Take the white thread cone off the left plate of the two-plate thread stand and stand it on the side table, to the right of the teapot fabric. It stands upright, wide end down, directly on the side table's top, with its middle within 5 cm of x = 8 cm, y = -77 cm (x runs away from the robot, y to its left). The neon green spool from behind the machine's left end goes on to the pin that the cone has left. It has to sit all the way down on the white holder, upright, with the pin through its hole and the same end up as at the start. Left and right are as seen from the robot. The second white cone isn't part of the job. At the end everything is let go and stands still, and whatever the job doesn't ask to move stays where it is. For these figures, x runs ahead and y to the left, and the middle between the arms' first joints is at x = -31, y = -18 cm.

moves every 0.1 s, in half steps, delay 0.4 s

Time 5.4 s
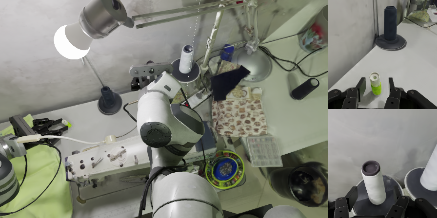C567 R492667352494557582600500507065e526582207 L395716319561553559570499428043e356623180

R498502499500500500460 L496500499500500500460
R499502497500500500460 L498498499500500500470
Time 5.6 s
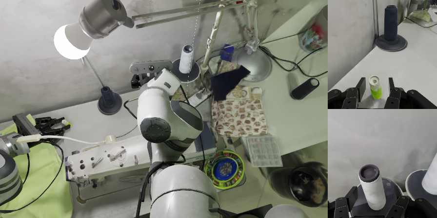C567 R492668355494557582600500507065e526583209 L397717320561553559570499428043e356623182

R498502499500500500460 L500498500500500500481
R500502500500500500465 L500498500500500500482
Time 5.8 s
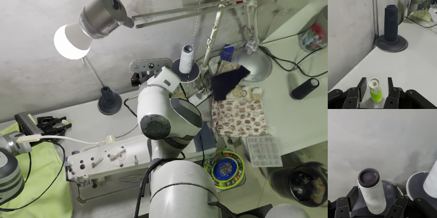C567 R492668356494557582600500507057e525583211 L397718321561553559570499428035e356624183

R500502500500500500465 L500500500500500500482
R500502500500500500465 L500500500500500500482
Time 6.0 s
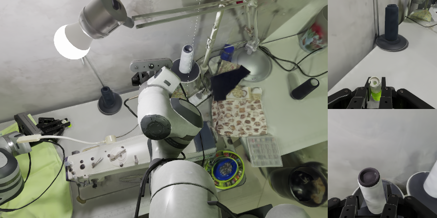C567 R492668356494557582600500508038e525583211 L397718321561553559570499429018e356624183

hold
hold
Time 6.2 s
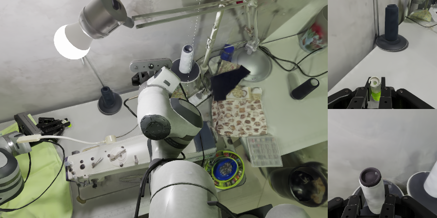C567 R491668356494557582600500508034e525583211 L397718321561553559570499429018e356624183

hold
hold
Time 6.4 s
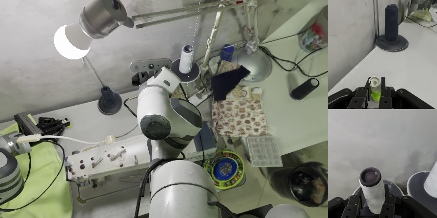C567 R491668356494557582600500508034e525583211 L397718321561553559570499429018e356624183

R500480500 L492480493
R500460500 L486460487
R501432498 L488466485
R501424496 L497490490
R501442496 L506506502
R501452498 L502504505
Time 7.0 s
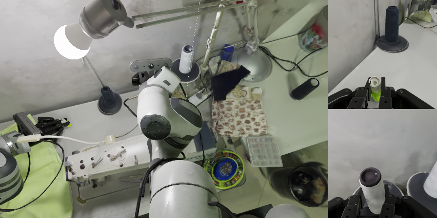C567 R491666356494557582600500508034e526582210 L396715321561553559570499429018e357623182

R502456501
R502454501
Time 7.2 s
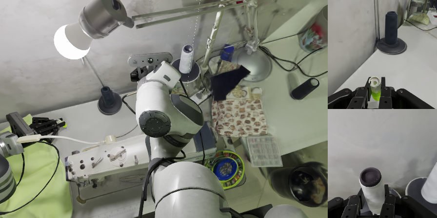C567 R491661356494556582600500508034e528580209 L395712319561553559570499428018e357620179

R501464498
R501476498
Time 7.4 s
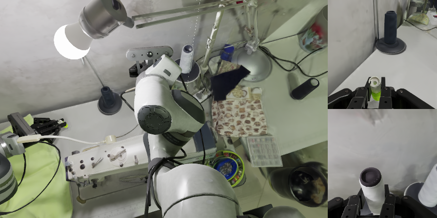C567 R491654356494557582600500508034e533576207 L395712319561553559570499428018e357621179

R501480498
R501480498
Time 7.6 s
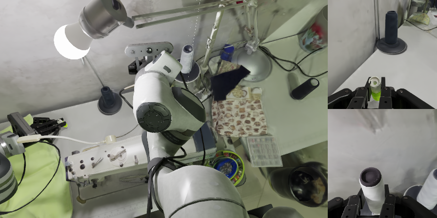C567 R491649356494556582600500507034e534575206 L395712319561553559570499429018e357621180

R501480498
R501482498
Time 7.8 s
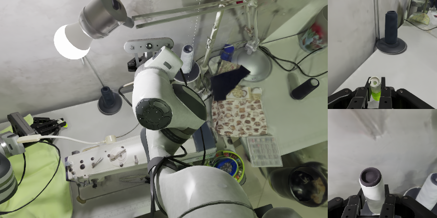C567 R491646356494557582600500507034e536574206 L395712319561553559570499429018e357621180

R502484501
R502482501
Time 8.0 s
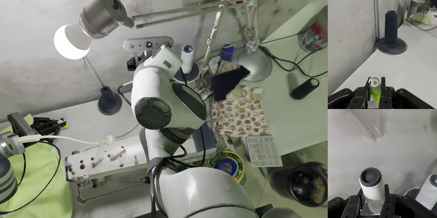C567 R491644356494556582600500507034e537573205 L395712319561553559570499429018e357621180

R501486498
R501492498
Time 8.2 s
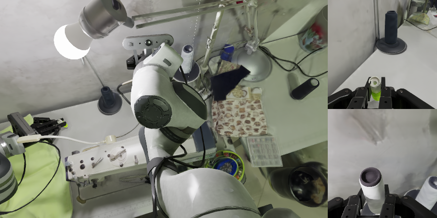C567 R491643356494557582600500507034e537573205 L395712319561553559570499429018e357621180

hold
hold
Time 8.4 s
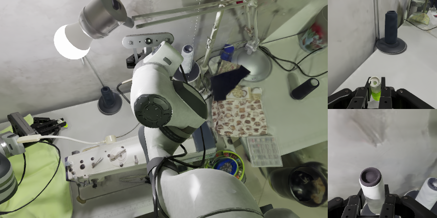C567 R491641356494556582600500507034e538573205 L395712319561553559570499429018e357621180

hold
hold
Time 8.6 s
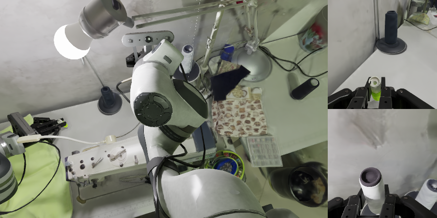C567 R491640356494557582600500507034e539572204 L395712319561553559570499429018e357621180

hold
hold
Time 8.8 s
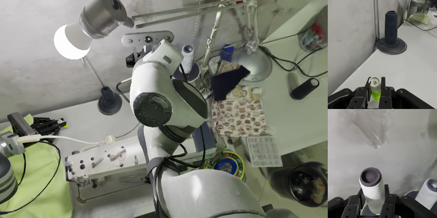C567 R491640356494557582600500507034e539572204 L395712319561553559570499429018e357621180

hold
hold
hold
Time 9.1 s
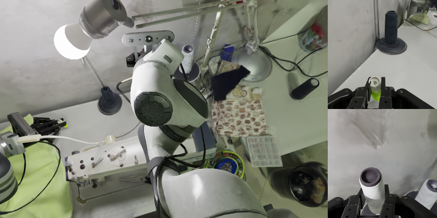C567 R492640356494557582600500508034e539572204 L395712319561553559570499429018e357621180

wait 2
R502498469 L482494496
R506498441 L463488491
R508500429 L456484487
R512498434 L458480485
R514496435 L462480489
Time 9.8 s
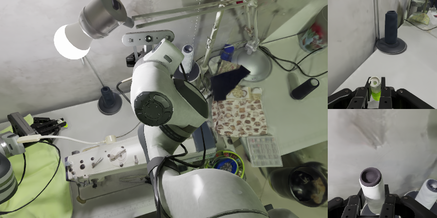C567 R492640356494557582600500508034e540572203 L395712319561553559570499429018e357620179

R514494431 L459478490
R514490429 L462470489
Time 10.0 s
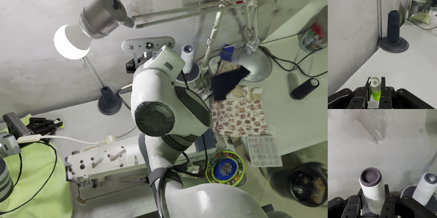C567 R492640351493557582600500508034e541571200 L392712319560553559570499429018e357620178

R517486432 L465464490
R519486433 L469460491
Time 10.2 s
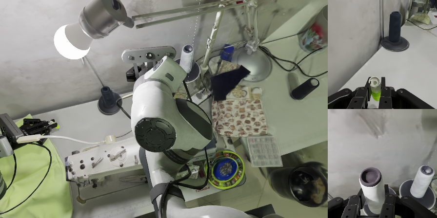C567 R493640342494557582600500508034e544572191 L386709317561553559570499429018e357619175

R522482431 L479454493
R525478435 L491448497
